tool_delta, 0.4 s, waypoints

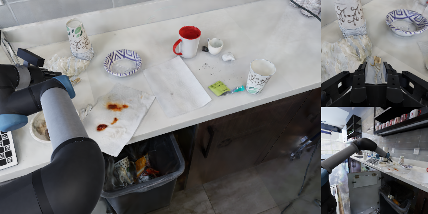R -361 690 663, 42 65 63, 84 -1 -54, 30. Camera 759, 0 80 61, 100 0 0

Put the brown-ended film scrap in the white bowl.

R476506553496501503501
